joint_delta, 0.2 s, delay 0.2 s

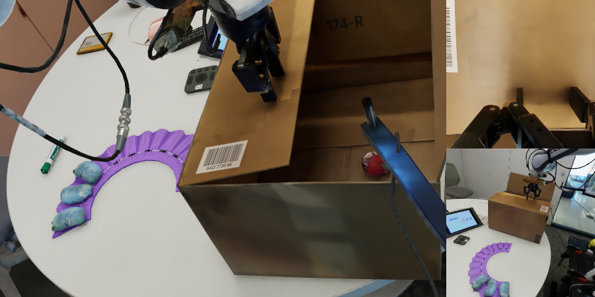R joints 10 21 -31 -103 11 120 61, 603 -198 300, -2 -3 -100, 100 6 -3, 55. Camera -4 -561 871, 56 48 -67, 31 -88 -36

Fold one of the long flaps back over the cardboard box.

R486510513495526516464499
